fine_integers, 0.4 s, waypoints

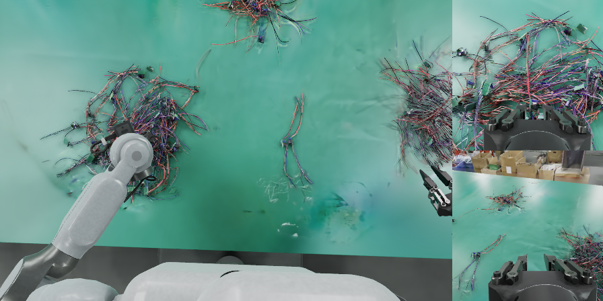R 300 -454 271, 76 30 -57, 36 -93 -2, 30. L 408 282 56, 37 19 -91, 47 -88 0, 28. Camera 145 17 1244, 19 1 -98, 4 -100 0
29983,-45409,27088,-25921,-4734,-13419,3000,40768,28225,5647,-28858,-7134,-6355,2820

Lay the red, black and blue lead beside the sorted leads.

29977,-45386,27084,-25926,-4737,-13413,3019,40884,28312,5315,-28829,-7259,-6311,0
